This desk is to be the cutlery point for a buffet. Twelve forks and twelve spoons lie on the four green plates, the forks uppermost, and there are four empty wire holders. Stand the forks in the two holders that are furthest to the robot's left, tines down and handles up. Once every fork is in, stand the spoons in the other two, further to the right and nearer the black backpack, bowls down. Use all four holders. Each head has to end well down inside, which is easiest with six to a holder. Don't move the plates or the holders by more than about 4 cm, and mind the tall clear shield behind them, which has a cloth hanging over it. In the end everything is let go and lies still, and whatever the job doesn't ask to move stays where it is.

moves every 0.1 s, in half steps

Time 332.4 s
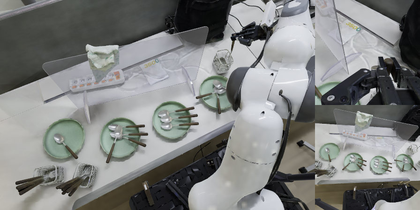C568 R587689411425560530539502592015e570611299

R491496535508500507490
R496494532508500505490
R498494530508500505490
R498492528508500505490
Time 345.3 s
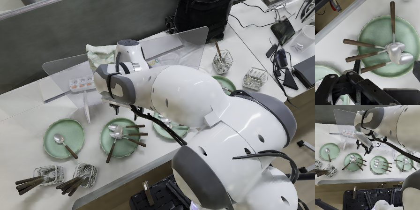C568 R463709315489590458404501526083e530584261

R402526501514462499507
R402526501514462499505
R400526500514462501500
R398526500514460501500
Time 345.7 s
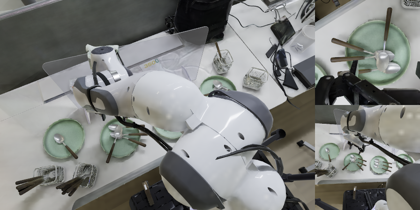C568 R451710310498592461400501509089e524586261

R402526503514462501500
R398526500514460503500
R396526500514458505500
R398526500514460505500
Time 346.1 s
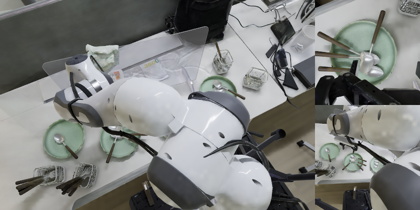C568 R440711306504594466400502493089e518589262

R396528500514458505500
R394528498514458505500
R396528498512460507500
R392530498512458507500
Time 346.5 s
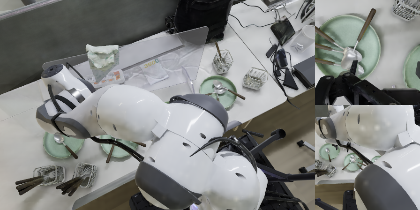C568 R426713301509596474404502472089e511594262

R390530496512456507500
R396528498512458507500
R392530494509458509500
R392530494509456509500
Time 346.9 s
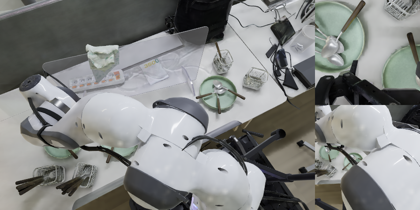C568 R413715297511598481411501455089e504599262

R396528496509458509500
R398528494509460509500
R404528495509462509500
R412526497508466507500
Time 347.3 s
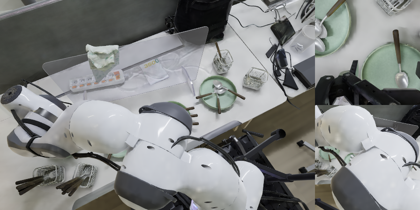C568 R402716293511599487420501440089e498604261

R424524500506470506500
R437522505506476504500
R447522508504480504500
R455520509504482504500
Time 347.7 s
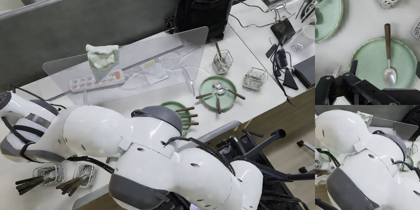C568 R395718292509599490426500433089e494608261

R459518507502482502500
R462516505502482502500
R463516505502484502500
R466516503502486502500
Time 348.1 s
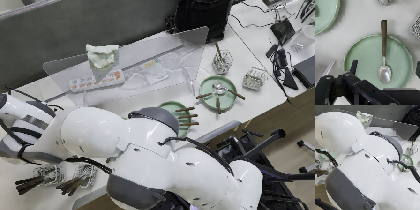C568 R391718291508599491429500429089e493610261

R466518503504486502500
R469516506502486502500
R475516506502488500500
R479516508502490500500
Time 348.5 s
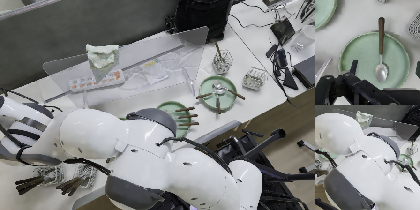C568 R389718291508599492431500428089e492611261

R483516509502492500500
R485514509502492500500
R485514509500492500500
R485512509500494500500
